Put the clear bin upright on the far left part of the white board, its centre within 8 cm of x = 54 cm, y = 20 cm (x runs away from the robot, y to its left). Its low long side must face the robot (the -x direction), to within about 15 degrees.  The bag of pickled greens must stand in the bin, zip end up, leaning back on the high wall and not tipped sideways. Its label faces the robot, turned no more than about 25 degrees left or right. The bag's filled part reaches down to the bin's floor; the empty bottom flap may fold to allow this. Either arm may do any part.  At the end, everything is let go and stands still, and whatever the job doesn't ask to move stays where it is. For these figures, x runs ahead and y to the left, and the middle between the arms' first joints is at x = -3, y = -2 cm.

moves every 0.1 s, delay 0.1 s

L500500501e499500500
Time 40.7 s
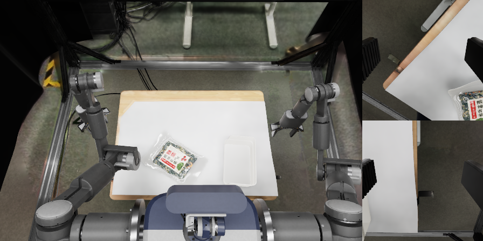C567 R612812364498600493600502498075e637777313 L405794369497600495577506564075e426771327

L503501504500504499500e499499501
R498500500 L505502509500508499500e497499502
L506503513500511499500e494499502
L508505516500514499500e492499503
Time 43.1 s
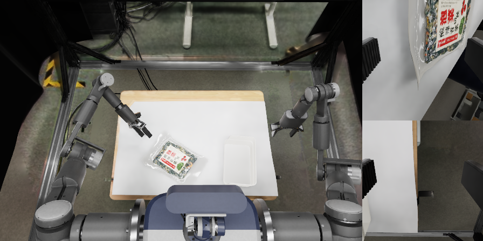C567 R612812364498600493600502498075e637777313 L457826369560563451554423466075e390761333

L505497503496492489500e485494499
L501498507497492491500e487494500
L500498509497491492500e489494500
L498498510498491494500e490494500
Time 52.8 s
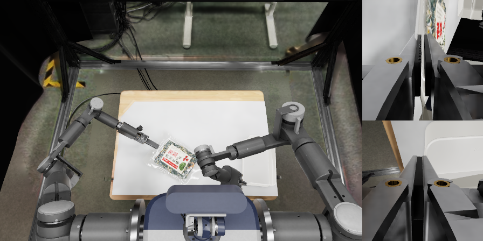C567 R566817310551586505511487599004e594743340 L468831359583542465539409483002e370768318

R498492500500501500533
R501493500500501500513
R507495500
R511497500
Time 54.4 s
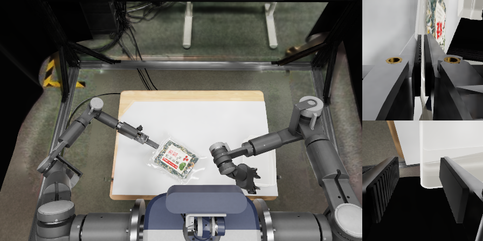C567 R580812309551586504513488598039e608737343 L468831359583542465539409483002e370768318

R508510500e507493502
R508511500e506492502
R509510502
R508510501
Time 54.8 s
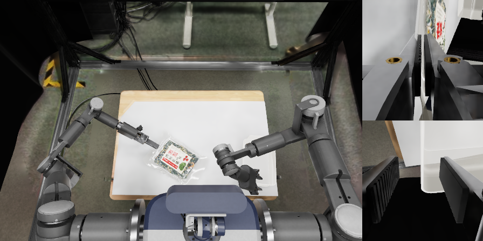C567 R583816309551586504512488598039e611736344 L468831359583542465539409483002e370768318

R507511501
R507511501
R505506499e502492502
R505506499e500490503
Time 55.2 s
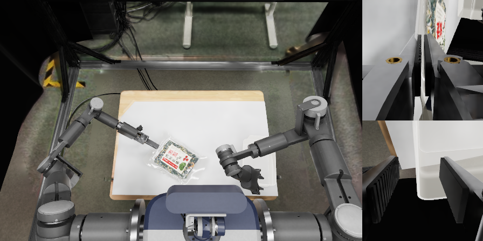C567 R586820310550586504513488598039e613737343 L468831359583542465539409483002e370768318

R507507503
R505506501
R504505500
R504506500
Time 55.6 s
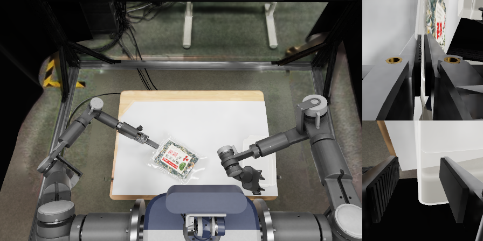C567 R588822310551586505512487598039e614735344 L468831359583542465539409483002e370768318

R502504500500500500461e499494502
R501501500500500500461e498493502
R502499502500500499474
R500500500500500500494
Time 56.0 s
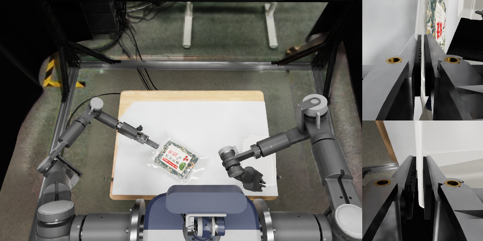C567 R589824310551586504512488598004e615734344 L468831359583542465539409483002e370768318

hold
hold
hold
R499495500
R499490500
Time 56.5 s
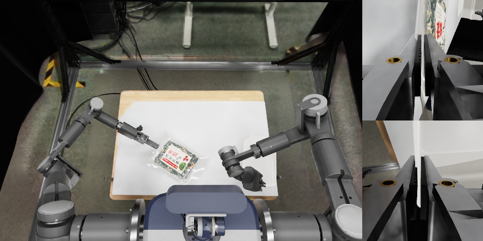C567 R589824310551586504513488598002e614734344 L468831359583542465539409483002e370768318

R498488501
R497488501
R497489501e494484504
R498489501e494481504
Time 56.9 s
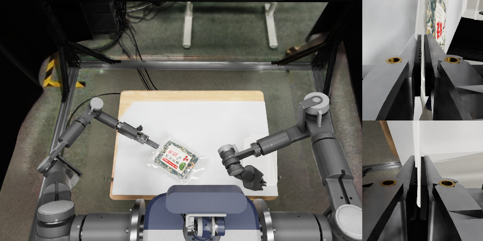C567 R588819310551586504513488598002e614731345 L468831359583542465539409483002e370768318

R498493502
R499498501
hold
hold
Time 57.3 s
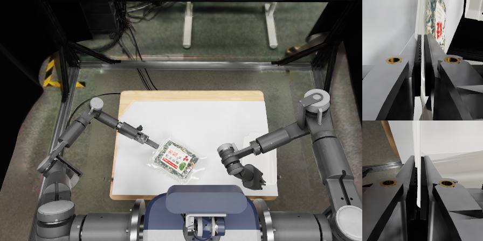C567 R587817310550586504513488598002e612727346 L468831359583542465539409483002e370768318

hold
L502495499502503500498e501498502
L504482497508510502498e503492509
L506466496515519505498e506484518
L504454498522526508498e510477525
L498448504528529512498e512470529
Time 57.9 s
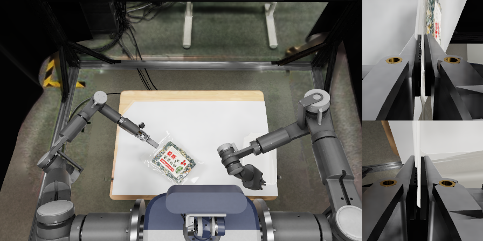C567 R587817310550586504513488598002e612727346 L468824358576550458539414468002e371765322

L492443514534529515498e512464531
L486438523537526517498e513460530
L484434532538522517498e513458527
L485433534537518516498e513459524
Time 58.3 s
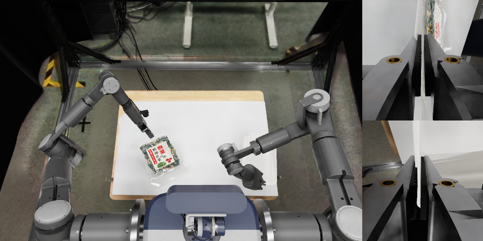C567 R587817310550586504513488598002e612727346 L463802362542583464531449420002e376751334

L488436531533512514498e512463519
L492446524525508510498e509471514
L496466514515505505498e506482508
L500486505506502501498e502494503
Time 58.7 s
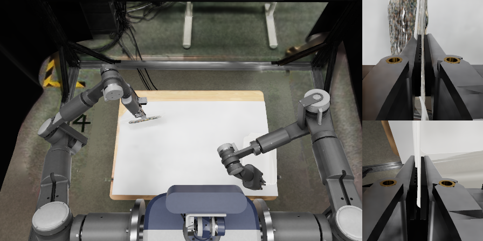C567 R587817310550586504513488598002e612727346 L457777375519598501519497402002e381736342

L501497501
hold
hold
hold
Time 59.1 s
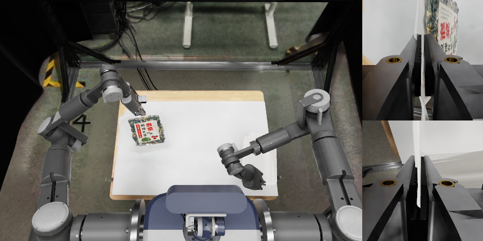C567 R587817310550586504513488598002e612727346 L457773376518598506517503402002e381734343

hold
L499491507502501500498e505498502
L494468523507504501498e516494506
L490444536511507501498e529490511
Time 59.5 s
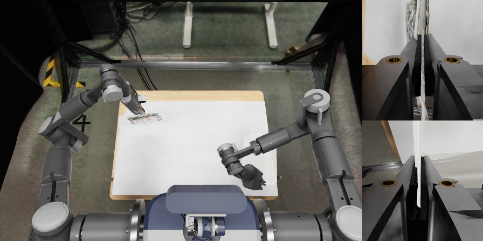C567 R587817310550586504513488598002e612727346 L456770379517598509515506401002e383734344

L488432536511509500498e538486513
L487435525508509499498e540484512
L489449512504508499498e536486509
L495469503501505499498e525490505
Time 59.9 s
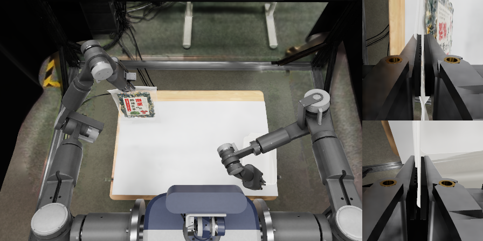C567 R587817310550586504513488598002e612727346 L448745391517597520502520402002e396729348

L501488500e511496502
L502497500
hold
hold
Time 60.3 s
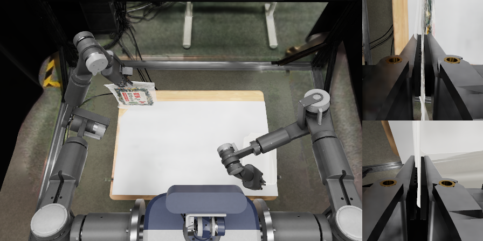C567 R587817310550586504513488598002e612727346 L448740392518596519500520402002e402727349

hold
hold
R498500502e499500500
R493502507499497501498e497501500
